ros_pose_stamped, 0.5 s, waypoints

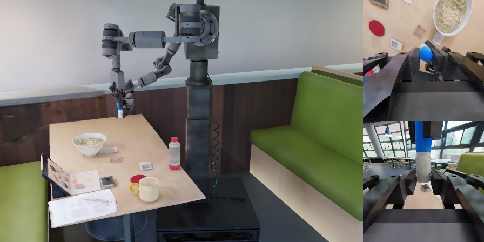R 503 -1 273, 9 99 -10, 100 -9 0, 26. L 505 11 342, 0 -9 -100, 60 -80 8, 20. Base. Camera 223 1920 934, -4 -94 -34, -100 4 0
right_pose: {position: {x: 0.5026, y: -0.0008, z: 0.2730}, orientation: {x: -0.546, y: -0.501, z: -0.496, w: 0.453}}
right_gripper: {position: 0.0257}
left_pose: {position: {x: 0.5047, y: 0.0105, z: 0.3417}, orientation: {x: 0.947, y: 0.317, z: -0.014, w: 0.045}}
left_gripper: {position: 0.0199}
base: {forward: 0.0000, left: 0.0000, turn_left: 0.000}

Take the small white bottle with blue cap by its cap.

right_pose: {position: {x: 0.5019, y: -0.0008, z: 0.2717}, orientation: {x: -0.545, y: -0.502, z: -0.496, w: 0.454}}
right_gripper: {position: 0.0200}
left_pose: {position: {x: 0.5047, y: 0.0096, z: 0.3364}, orientation: {x: 0.989, y: 0.139, z: -0.005, w: 0.048}}
left_gripper: {position: 0.0127}
